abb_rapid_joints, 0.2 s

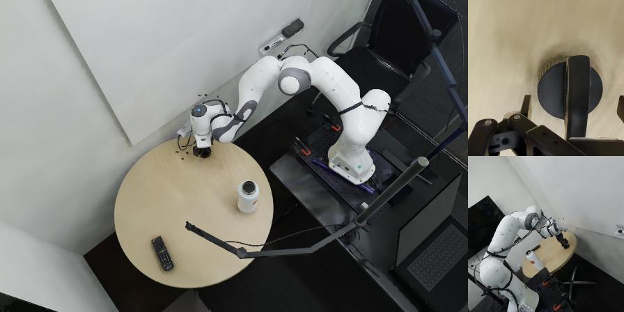R joints 16 62 28 -90 -39 141 -130, 500 438 28, -2 0 -100, 20 -98 -1, 87. Camera -226 870 1582, 35 -30 -89, -65 -76 0
MoveAbsJ [15.7,62.2,28.3,-89.8,-38.6,140.9,-130.3], vmax, fine, tool0;
g_MoveTo 87.0;

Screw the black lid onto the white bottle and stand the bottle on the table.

MoveAbsJ [17.2,64.5,27.2,-87.0,-39.6,141.5,-130.7], vmax, fine, tool0;
g_MoveTo 86.8;
